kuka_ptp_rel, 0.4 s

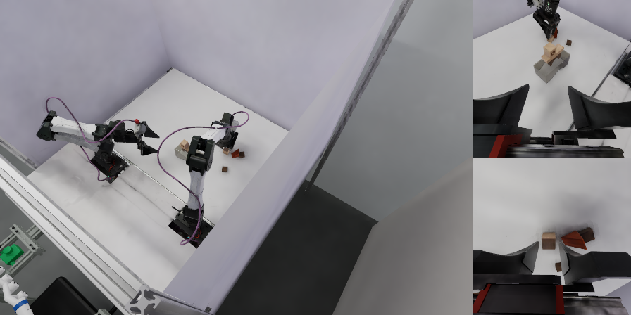R joints 18 122 90 -38 1 2, 430 -167 41, 34 9 -94, 27 -96 0, 46. L joints -55 36 14 6 -7 -2, 180 89 156, 65 -71 -26, -73 -68 1, 90. Camera -210 -711 1301, 42 31 -85, 59 -81 0

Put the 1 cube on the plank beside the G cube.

R: PTP_REL {A1 -0.07, A2 0.09, A3 -0.03, A4 0.00, A5 -0.19, A6 -0.33}
R: GRIP(45.7)
L: GRIP(90.8)
